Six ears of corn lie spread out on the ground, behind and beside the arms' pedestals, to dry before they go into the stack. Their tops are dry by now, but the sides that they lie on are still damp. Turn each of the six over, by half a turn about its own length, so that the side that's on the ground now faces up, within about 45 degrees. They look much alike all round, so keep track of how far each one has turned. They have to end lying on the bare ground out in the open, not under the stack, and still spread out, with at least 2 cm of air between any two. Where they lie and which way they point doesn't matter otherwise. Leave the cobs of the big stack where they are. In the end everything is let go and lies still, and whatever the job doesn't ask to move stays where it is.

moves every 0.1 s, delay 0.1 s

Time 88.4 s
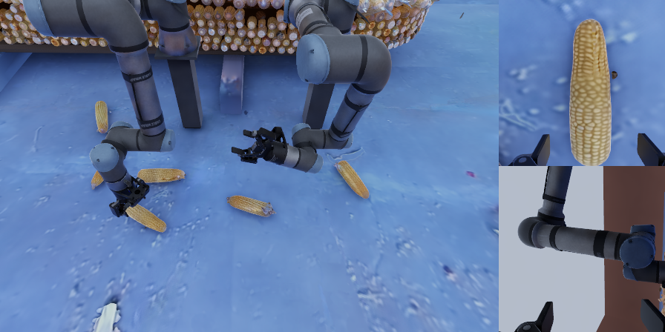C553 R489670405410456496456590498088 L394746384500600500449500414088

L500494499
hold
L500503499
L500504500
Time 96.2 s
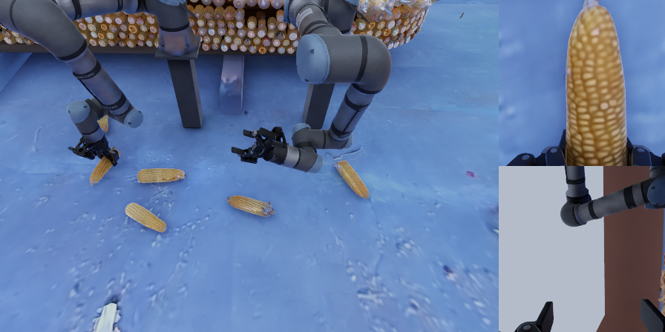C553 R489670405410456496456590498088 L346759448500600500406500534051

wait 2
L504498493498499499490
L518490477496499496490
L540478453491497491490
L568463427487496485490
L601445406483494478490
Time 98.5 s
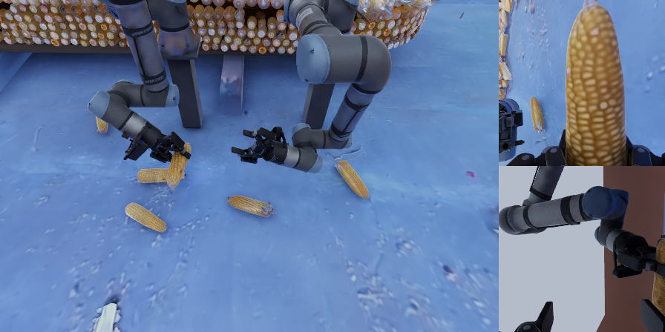C553 R489670405410456496456590498088 L451694403574566486434575502051

L590420532505485477490
L585421536506485478490
L569434533505487482490
L546455524504491488490
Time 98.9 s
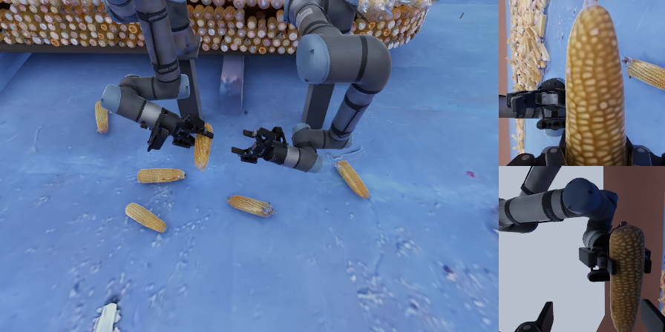C553 R489670405410456496456590498088 L472676410586552498448586499051

L527473515502495493490
L514486508501497496490
L506493504
L503497502
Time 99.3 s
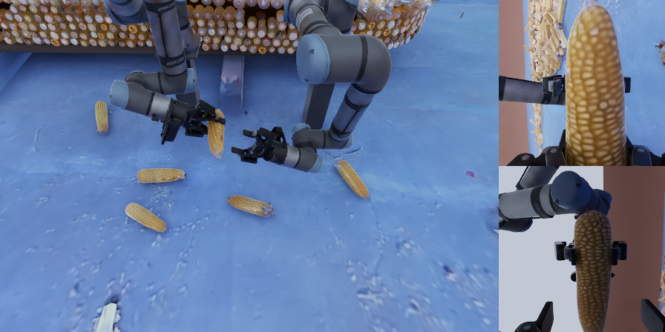C553 R489670405410456496456590498088 L481667414589545504455589498051

hold
hold
hold
hold
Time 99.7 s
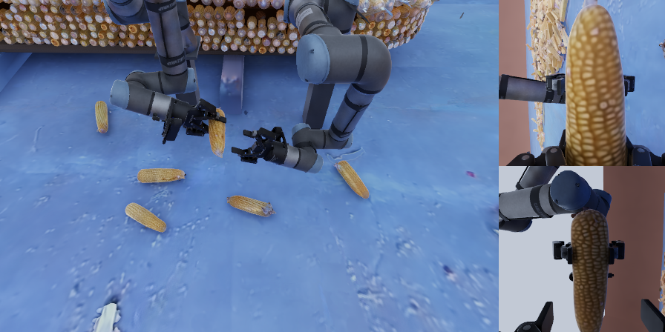C553 R489670405410456496456590498088 L481667415590544505456590498051

hold
L504504499
L518511498
L535519498
L551527499
L557529502
L551525504
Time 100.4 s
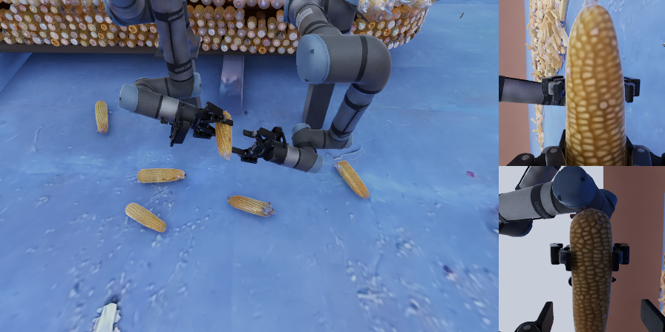C553 R489670405410456496456590498088 L488670414590544505456590498051

L537518505
L523512504
L512507502
L506504501
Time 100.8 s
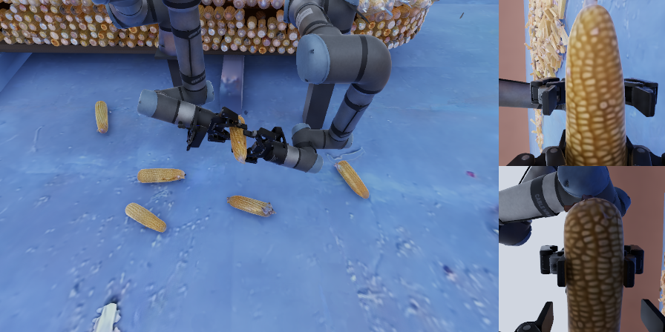C553 R489670405410456496456590498088 L498675415590544505456590498051

L502502500
L501502500
hold
hold
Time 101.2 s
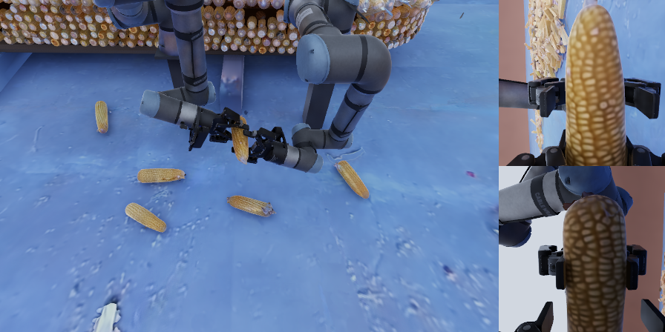C553 R489670405410456496456590498088 L499675416590544505456590498051

hold
hold
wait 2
R500500500500500500460
R500500500500500500460
